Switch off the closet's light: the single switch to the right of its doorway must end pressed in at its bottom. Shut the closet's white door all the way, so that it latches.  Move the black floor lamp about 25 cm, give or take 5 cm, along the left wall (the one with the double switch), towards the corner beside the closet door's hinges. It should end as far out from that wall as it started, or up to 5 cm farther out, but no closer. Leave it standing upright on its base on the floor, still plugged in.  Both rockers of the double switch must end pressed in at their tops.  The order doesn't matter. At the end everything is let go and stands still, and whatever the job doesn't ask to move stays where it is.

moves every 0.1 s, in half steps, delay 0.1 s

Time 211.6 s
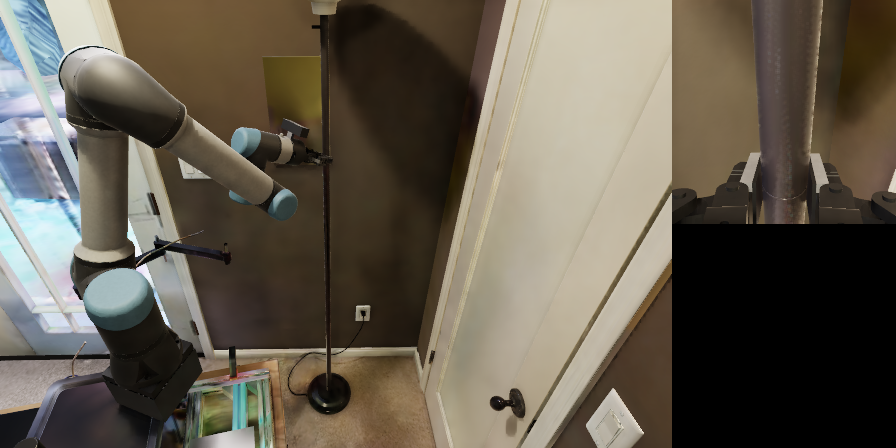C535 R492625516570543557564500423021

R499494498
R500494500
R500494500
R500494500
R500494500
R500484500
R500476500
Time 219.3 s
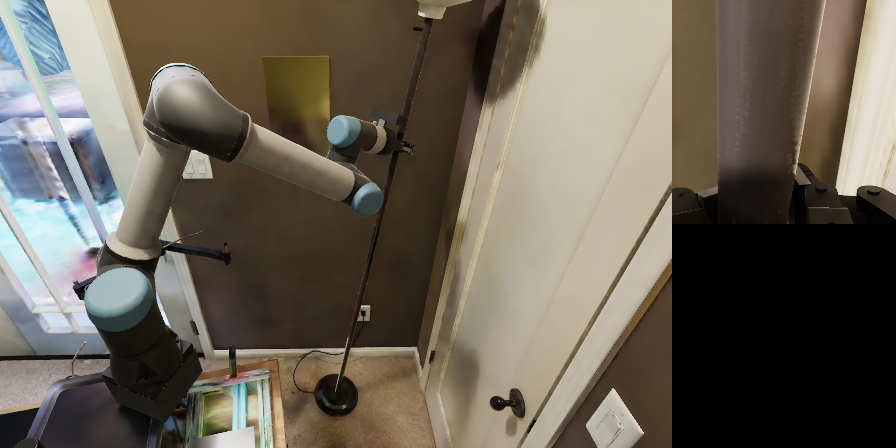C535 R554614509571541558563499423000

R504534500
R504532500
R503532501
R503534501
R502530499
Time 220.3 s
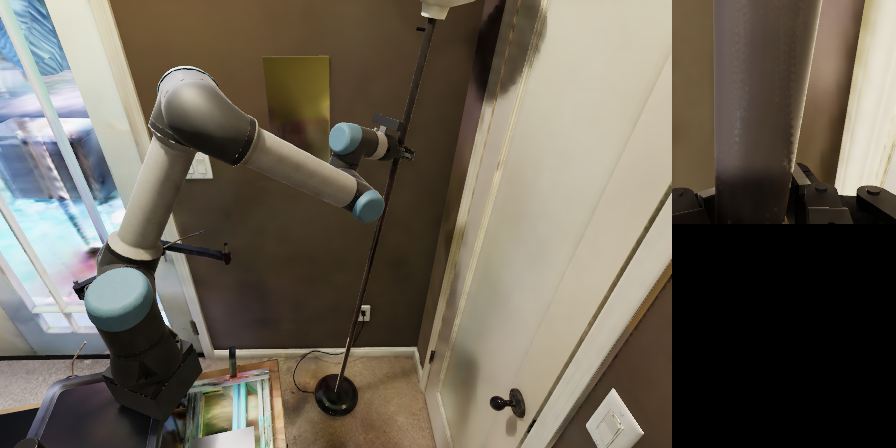C535 R555618509571541558563499423000

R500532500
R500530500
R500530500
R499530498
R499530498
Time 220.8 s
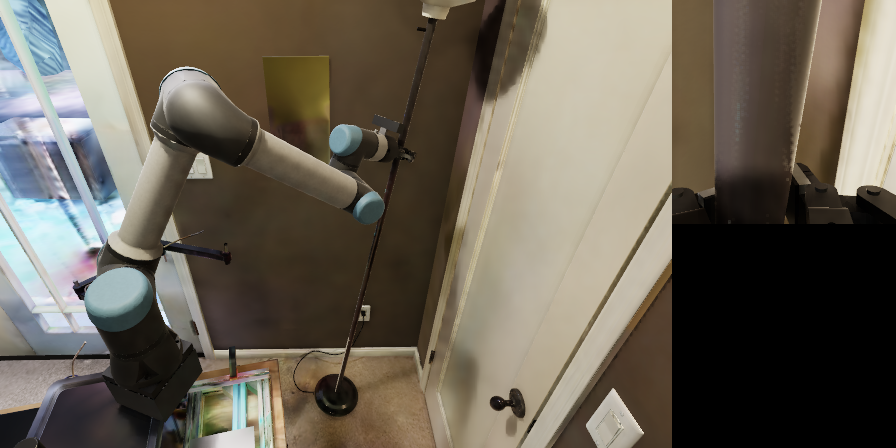C535 R555619509571541558563499423000

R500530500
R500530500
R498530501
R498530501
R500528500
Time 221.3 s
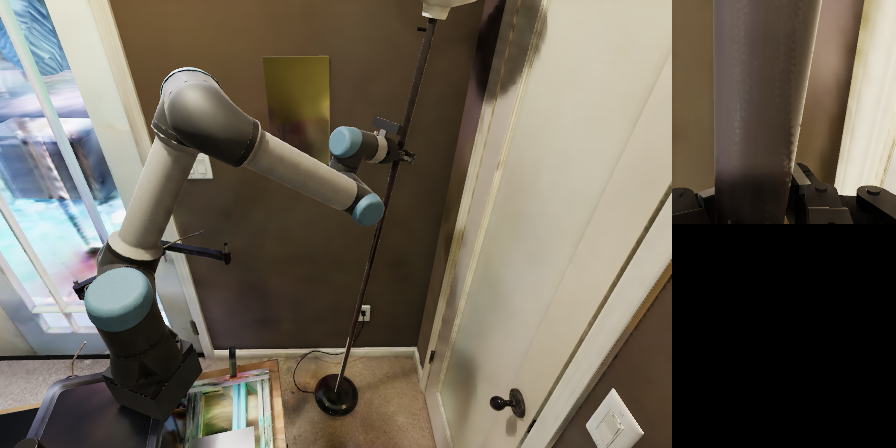C535 R555620509571541558563499423000

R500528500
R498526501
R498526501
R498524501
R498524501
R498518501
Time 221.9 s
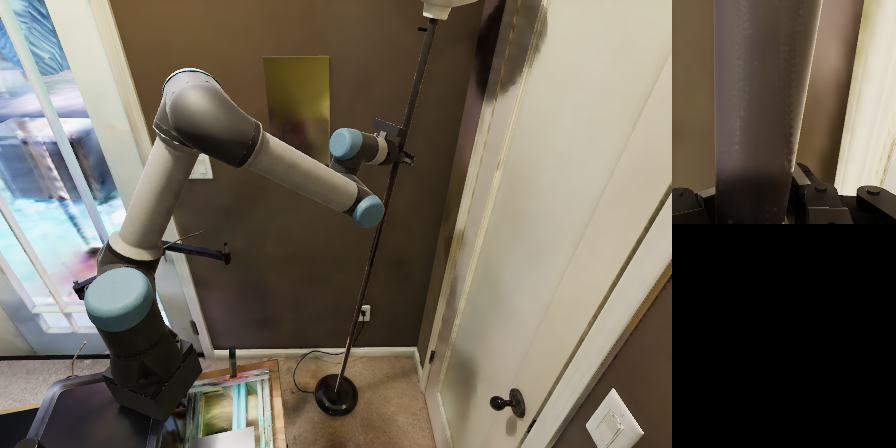C535 R555622509571541557563500423000

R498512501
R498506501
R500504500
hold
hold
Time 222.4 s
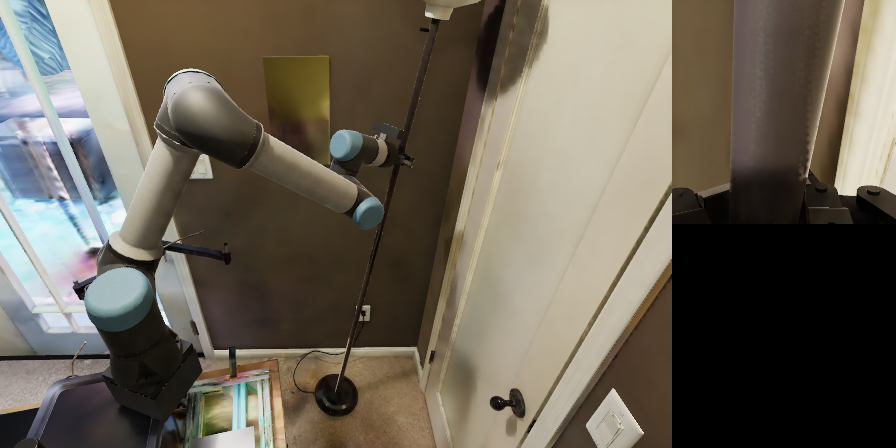C535 R555624509570542557563500423000

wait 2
R488500503
R476500503
R465498505
R465494505
R466490507
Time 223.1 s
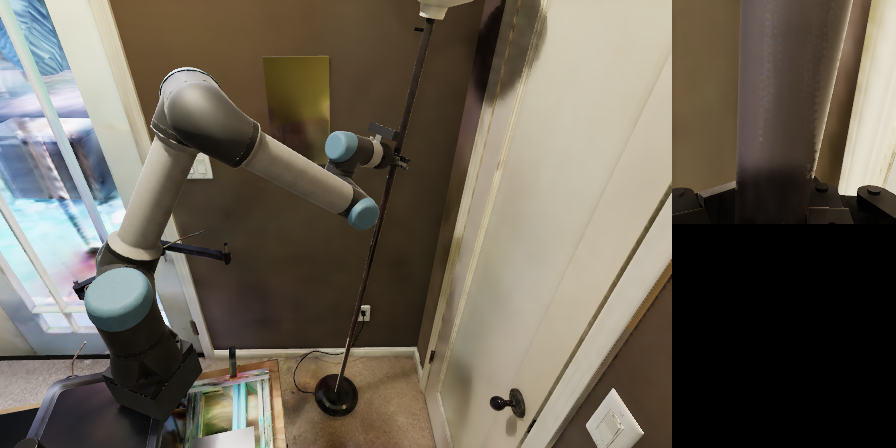C535 R551625510570543557563500423000

R466490507
R465488505
R467488504
R469486503
R468486506
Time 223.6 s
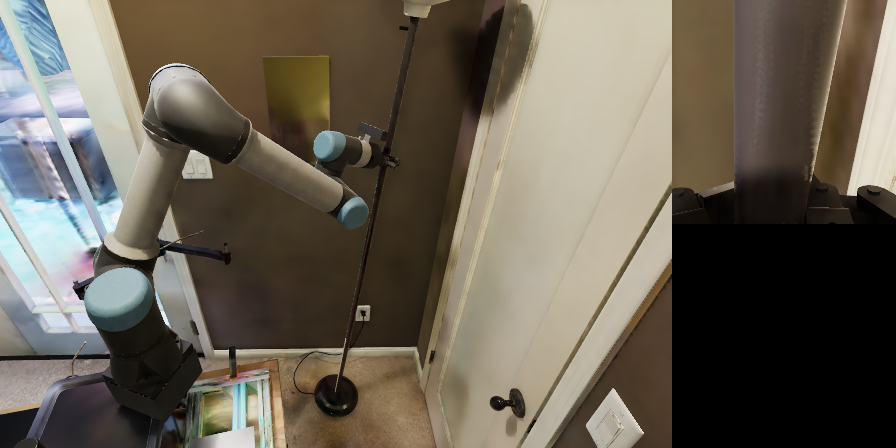C535 R544626511570543557563500423000

R465486505
R465488505
R465488505
R465488505
R465486505
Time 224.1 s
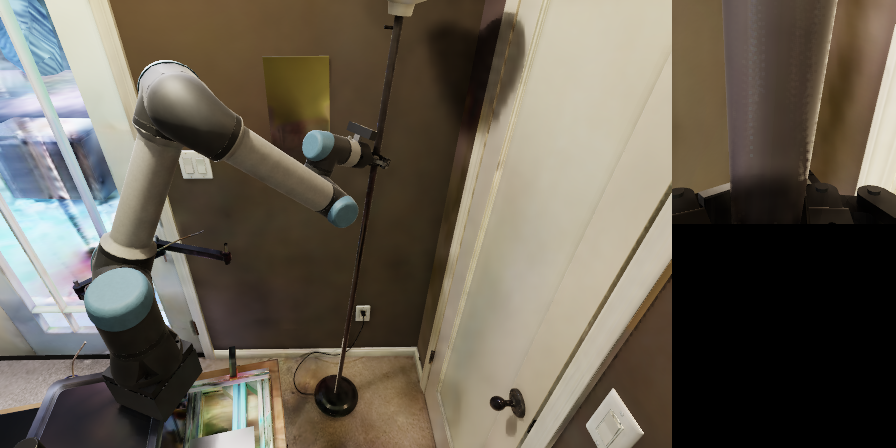C535 R537626512570543557563500423000

R470486505
R470486505
R468488506
R465488505
R465488505
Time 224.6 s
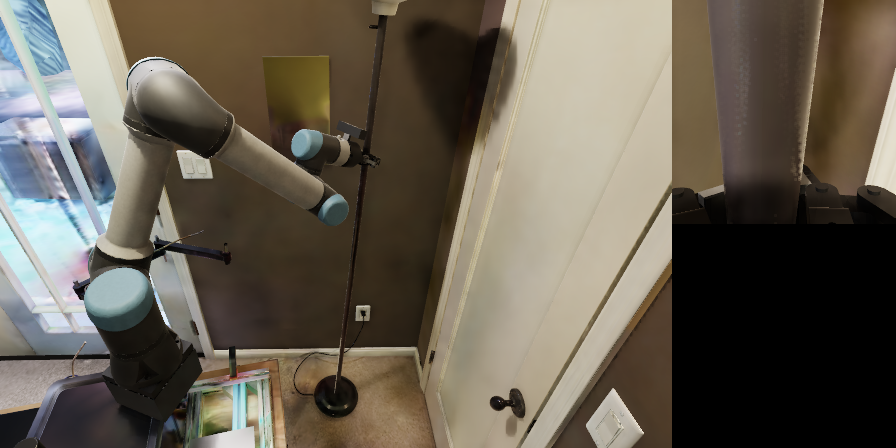C535 R530626513570543557563500423000

R467486504
R467486504
R467486504
R469488503
R472486504
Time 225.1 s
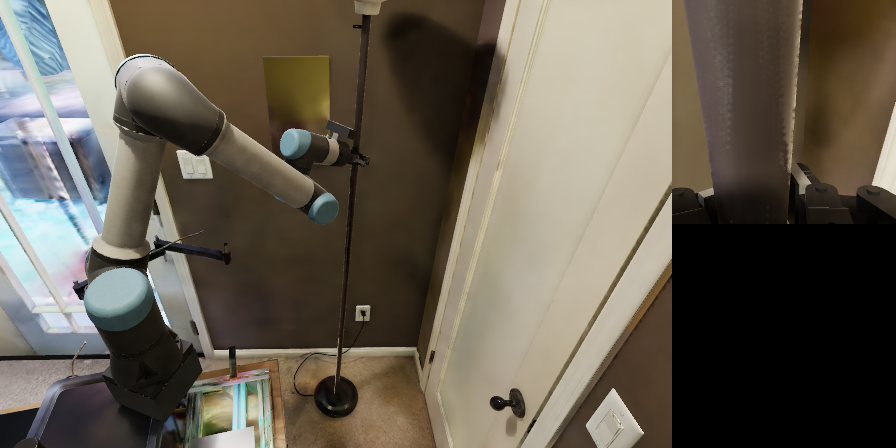C535 R522626515570543557563500423000

R474486504
R476486503
R478486502
R480486503
R482484502
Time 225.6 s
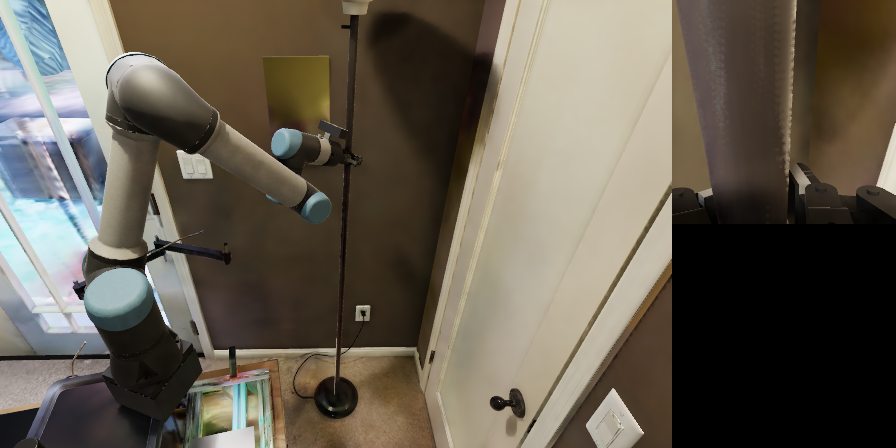C535 R517626515570544557563500423000

R485484502
R486484500
R487484501
R488484500
R489484502
